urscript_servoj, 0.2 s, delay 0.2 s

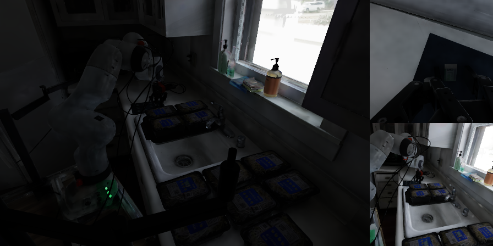R joints 27 44 13 -87 -12 129 -46, 568 424 20, -1 -1 -100, -100 0 1, 37. Camera -92 -675 673, 54 66 -53, 78 -63 0
servoj([0.4649, 0.7629, 0.2191, -1.5099, -0.2123, 2.2503, -0.7976])
rq_move(149)

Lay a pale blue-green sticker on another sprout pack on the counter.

servoj([0.4595, 0.7850, 0.2223, -1.4972, -0.2072, 2.2625, -0.7971])
rq_move(148)
